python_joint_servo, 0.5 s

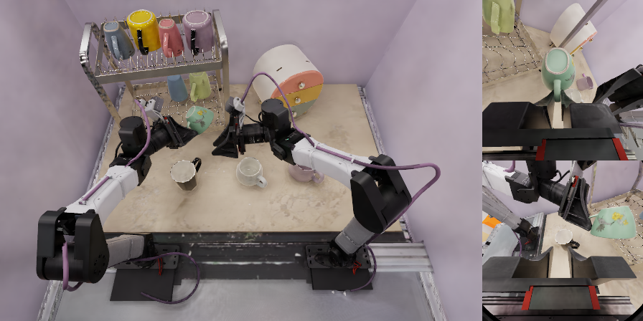R joints 37 97 66 19 -53 5, 279 81 237, -2 99 -14, 97 -1 -25, 33. L joints -4 72 39 18 35 -30, 356 166 202, 74 -63 -23, -39 -68 62, 12. Camera -114 10 858, 49 -1 -87, 0 -100 1
right.servo_j([0.644, 1.694, 1.149, 0.326, -0.931, 0.083])
right.gripper.move(0.033)
left.servo_j([-0.065, 1.260, 0.673, 0.316, 0.613, -0.526])
left.gripper.move(0.012)

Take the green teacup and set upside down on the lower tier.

right.servo_j([0.772, 1.828, 1.428, -0.216, -0.836, -0.345])
right.gripper.move(0.034)
left.servo_j([-0.026, 1.571, 0.830, 0.425, 0.633, -0.172])
left.gripper.move(0.000)
